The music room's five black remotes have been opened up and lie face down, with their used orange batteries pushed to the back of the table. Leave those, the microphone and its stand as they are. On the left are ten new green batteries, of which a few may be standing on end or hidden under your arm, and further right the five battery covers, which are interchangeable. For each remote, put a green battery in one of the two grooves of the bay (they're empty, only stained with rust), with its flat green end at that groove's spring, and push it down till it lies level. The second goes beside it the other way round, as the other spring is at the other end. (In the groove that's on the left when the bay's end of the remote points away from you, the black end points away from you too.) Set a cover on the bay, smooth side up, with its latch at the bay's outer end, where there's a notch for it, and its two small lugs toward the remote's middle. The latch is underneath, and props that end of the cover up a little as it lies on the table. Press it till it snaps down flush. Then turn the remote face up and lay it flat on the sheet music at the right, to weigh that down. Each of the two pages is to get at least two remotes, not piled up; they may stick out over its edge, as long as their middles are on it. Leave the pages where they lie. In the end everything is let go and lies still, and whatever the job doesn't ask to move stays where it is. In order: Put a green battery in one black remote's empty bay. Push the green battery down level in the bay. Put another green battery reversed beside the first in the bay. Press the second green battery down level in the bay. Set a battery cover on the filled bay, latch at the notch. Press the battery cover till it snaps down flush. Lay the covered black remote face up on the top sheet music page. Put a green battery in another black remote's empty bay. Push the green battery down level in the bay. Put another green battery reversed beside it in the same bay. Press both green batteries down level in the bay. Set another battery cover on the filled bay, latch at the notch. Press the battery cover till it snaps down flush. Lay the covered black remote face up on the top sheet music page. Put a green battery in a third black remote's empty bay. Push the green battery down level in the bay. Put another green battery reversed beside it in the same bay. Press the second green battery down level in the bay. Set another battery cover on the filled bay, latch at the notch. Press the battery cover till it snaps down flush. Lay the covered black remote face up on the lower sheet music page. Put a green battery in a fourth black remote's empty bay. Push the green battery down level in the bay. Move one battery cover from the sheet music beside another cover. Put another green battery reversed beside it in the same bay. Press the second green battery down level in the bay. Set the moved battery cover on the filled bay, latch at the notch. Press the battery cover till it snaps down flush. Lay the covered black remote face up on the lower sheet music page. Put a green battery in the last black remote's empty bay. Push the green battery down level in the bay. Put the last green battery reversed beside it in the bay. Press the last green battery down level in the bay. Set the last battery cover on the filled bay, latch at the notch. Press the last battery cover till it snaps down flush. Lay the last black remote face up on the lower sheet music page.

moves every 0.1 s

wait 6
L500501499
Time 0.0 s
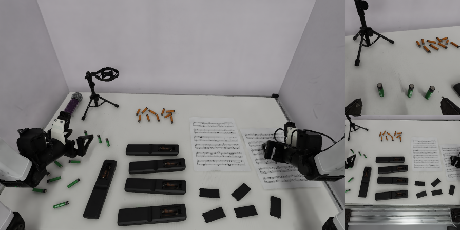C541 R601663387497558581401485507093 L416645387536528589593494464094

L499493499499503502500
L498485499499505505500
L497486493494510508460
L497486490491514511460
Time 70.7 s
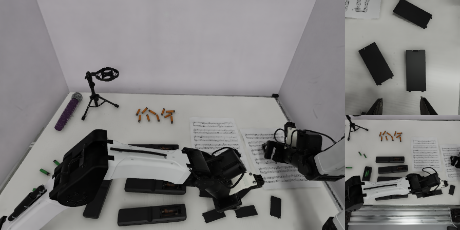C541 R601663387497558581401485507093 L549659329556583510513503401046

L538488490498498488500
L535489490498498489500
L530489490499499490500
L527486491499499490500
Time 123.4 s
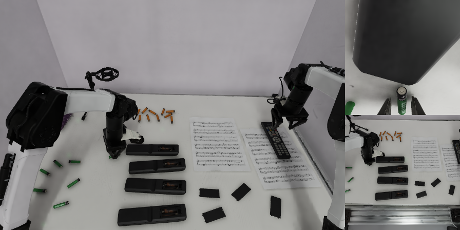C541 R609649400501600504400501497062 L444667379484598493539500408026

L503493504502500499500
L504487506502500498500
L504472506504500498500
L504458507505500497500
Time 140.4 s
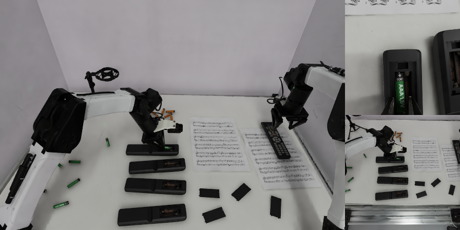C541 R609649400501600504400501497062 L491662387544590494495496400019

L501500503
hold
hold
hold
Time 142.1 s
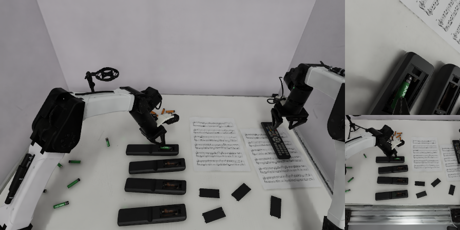C541 R609649400501600504400501497062 L492660387545589494557466425000

L503471505466428499500
L503471505471436498500
L502471505476446498500
L501477505485464499500
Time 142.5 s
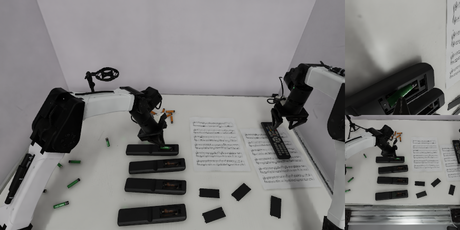C541 R609649400501600504400501497062 L492660387546589494587454481000

L500482504492478500500
L500483504498489500500
L500486503500494500500
L498489503501497501500
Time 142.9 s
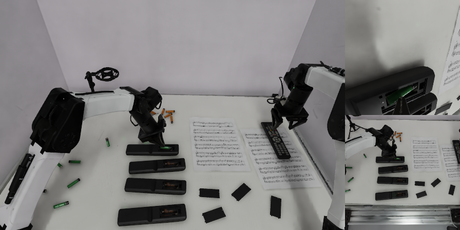C541 R609649400501600504400501497062 L492660387546589494589454496000

L498492502
L497495501501499502500
L497497501501499503500
L496498501501499503500
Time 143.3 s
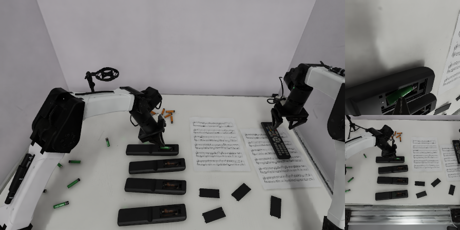C541 R609649400501600504400501497062 L492660387546589494589454498000

L496499500501500504500
L496499500501500504500
L496499500501500504500
L497499501502500503500
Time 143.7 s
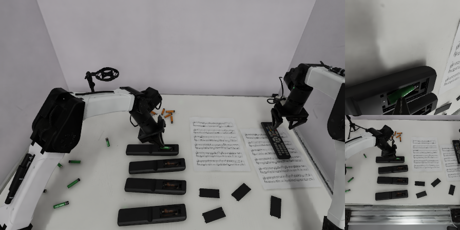C541 R609649400501600504400501497062 L492660386545589493589455498000

L497498502502500503500
L498498502502500503500
L498498502502500503500
L499498502
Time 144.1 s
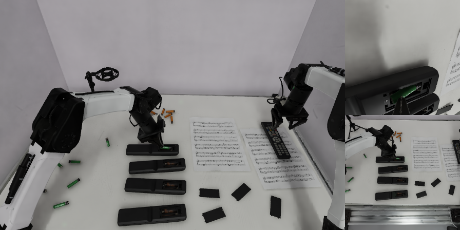C541 R609649400501600504400501497062 L491660387543590494590456498000

L500498501
hold
hold
hold
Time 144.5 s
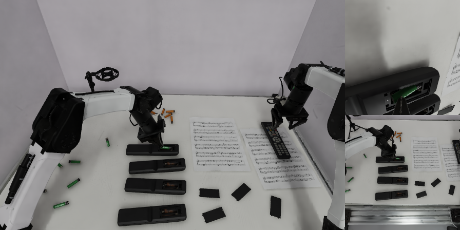C541 R609649400501600504400501497062 L491660387542591495591458498000

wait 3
L503496500501500498500
L505492500503501498500
L505493500503501498500
L504493500503500498500
L502498501502500498500
L500502501501500499500
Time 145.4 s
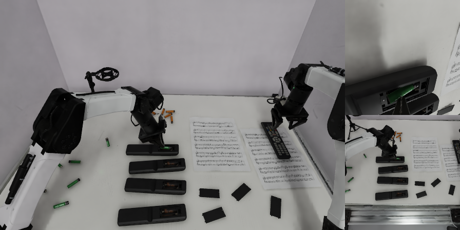C541 R609649400501600504400501497062 L492660386542590495590457497000

L500503501
L499507499499500500500
L498509499
L498512499498500501500
L498515498
L498515498
L498514498
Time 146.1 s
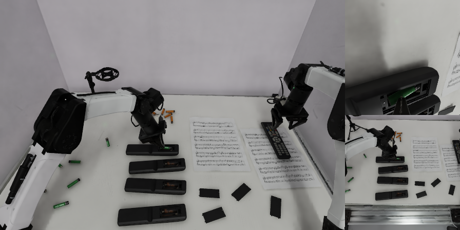C541 R609649400501600504400501497062 L492661386542590495591458497000

L497515498498500501500
L497516498
L497515497497500502500
L497515497497500502500
L497515497
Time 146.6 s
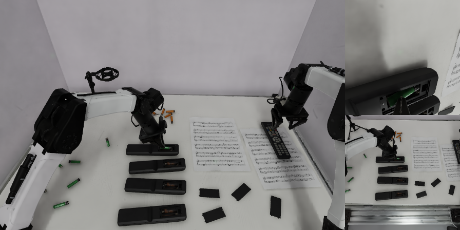C541 R609649400501600504400501497062 L492661387542590495590457497000

L496515497497499502500
L496514497498499502500
L496514497
L496514497498499502500
L495513496498499502500
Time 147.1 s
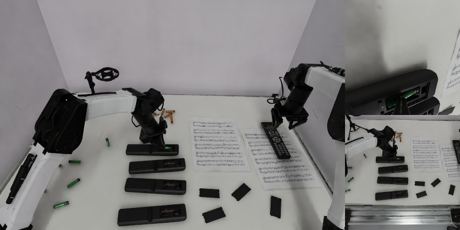C541 R609649400501600504400501497062 L493662387543590495590457497000

L495512496497499502500
L495508496498500502500
L495508495498500503500
L495508496498500503500
L495508496498500503500
L495508496498500503500
L495508495498500503500
L495508495498500503500
L495508495498500503500
L495508495498500503500
L495508495498500503500
L496496497500500501500
L498484499502500499500
L499473500504500498500
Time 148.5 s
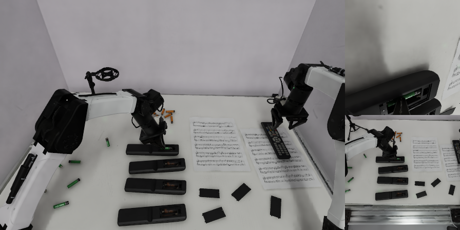C541 R609649400501600504400501497062 L493663387544590495590456497000

L499463501505500497500
L501450504507499496500
L503437506509499494500
L497441505509497495500
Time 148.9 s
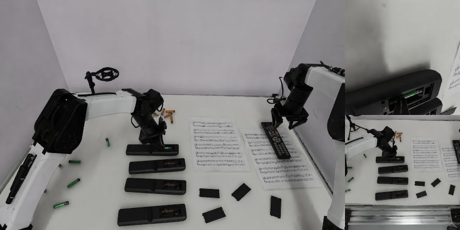C541 R609649400501600504400501497062 L492662386543590495590457497000

L491445504509494496500
L478449502511489497520
L467453502512485498520
L467454505513484497517
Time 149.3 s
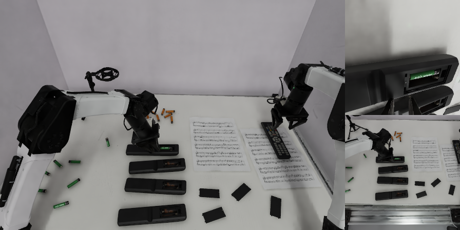C541 R609649400501600504400501497062 L483661381537593497593463504020

L466452513515482496500
L464454517516481496500
L461458513516481498500
L474459514514486497500
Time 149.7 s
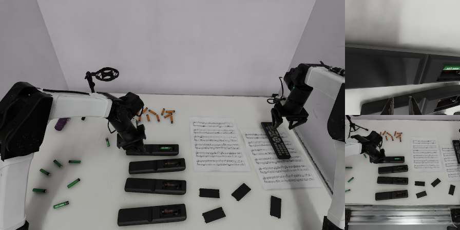C541 R609649400501600504400501497062 L470659378532595507593467517020

L474459514514486497500
L471461513514485498500
L460465507513483500500
L470463510513486499500
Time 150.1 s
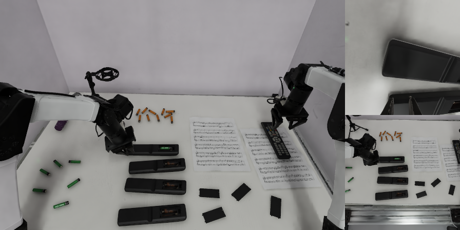C541 R609649400501600504400501497062 L460658376526596514592471528020

L471462512514486499500
L469465511513486499500
L459469506512484501500
L468468509511487500500
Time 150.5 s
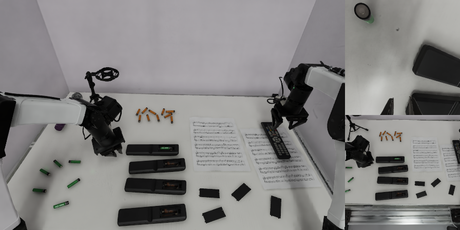C541 R609649400501600504400501497062 L449657374519596520589475538020

L468467510512487500500
L467469508512486501500
L457473502511484503500
L467471505511487501500
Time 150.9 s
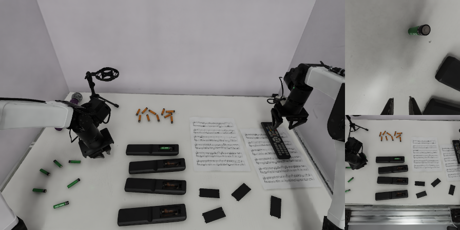C541 R609649400501600504400501497062 L438657372511596524585478548020

L467471506511488502500
L464473505510487503500
L455475501509485504500
L465475503509488503500
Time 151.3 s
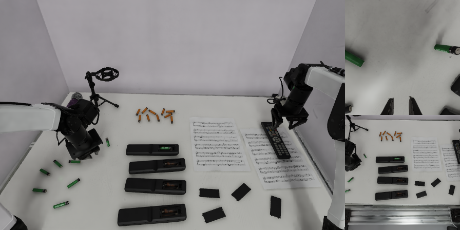C541 R609649400501600504400501497062 L428656371504596527580481557020

L464475502509488504500
L463476500508488505500
L454478497508485506500
L448477497508484507500
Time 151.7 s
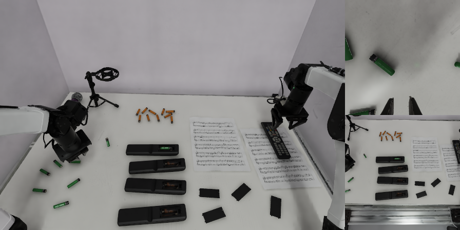C541 R609649400501600504400501497062 L417655369495596528574485565020

L448477497508484507500
L449478498508485507500
L450483498507485508500
L450488498507485508500
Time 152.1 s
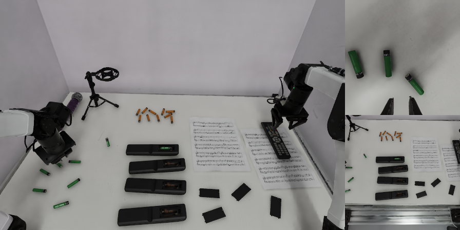C541 R609649400501600504400501497062 L402656366484595527563489576020

L452490499507486508500
L464487503508490507500
L471488506508493506500
L476490508508495505500
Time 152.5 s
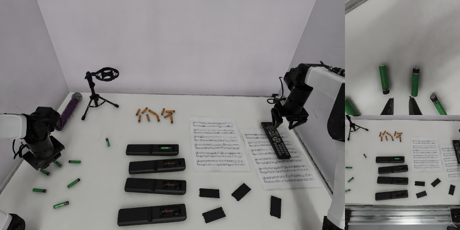C541 R609649400501600504400501497062 L392659363476594523555493583020

L475493506506495505500
L477494506505495505500
L481494507505496505500
L484493508505497504500
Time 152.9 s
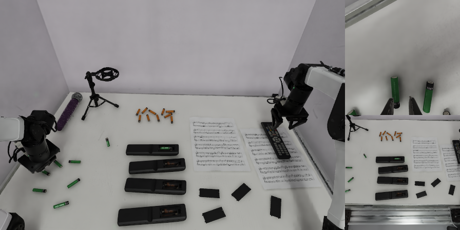C541 R609649400501600504400501497062 L387662362473594520550496586020

L485491508505497504500
L485490508506498504500
L487488509506498504500
L488488507505498504500
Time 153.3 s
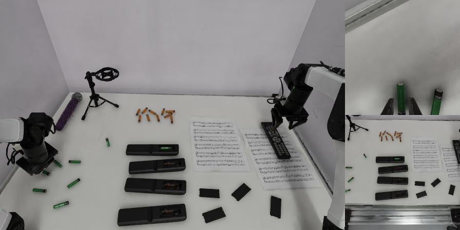C541 R609649400501600504400501497062 L385663361472594518548498587020

L488488506505498503500
L489488506505498503500
L490487507505498503500
L492486508506499503500
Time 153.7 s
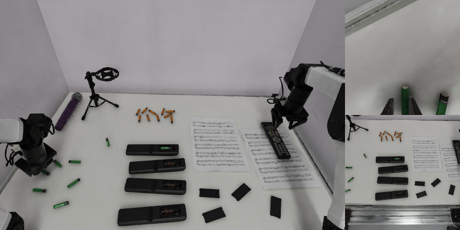C541 R609649400501600504400501497062 L384664360471594517547499588020

L493485509506500503500
L493485509506500503500
L493484509506500503500
L494485509506500502500
L495486509506500502500
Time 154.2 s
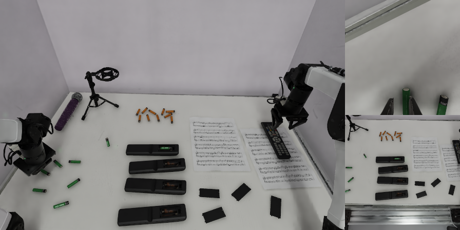C541 R609649400501600504400501497062 L383663361469593519547498588020

L497489508505500501500
L499493506
L500497505
L500498504
L500498504
L500498504
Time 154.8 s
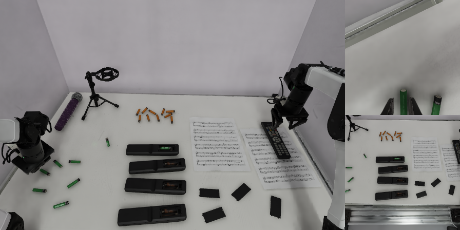C541 R609649400501600504400501497062 L382661362469593521547496588020

L500498503
L501499502
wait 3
L503503499499499498500
L505504499499499497500
L505510499498499496500
L505515498496499497500
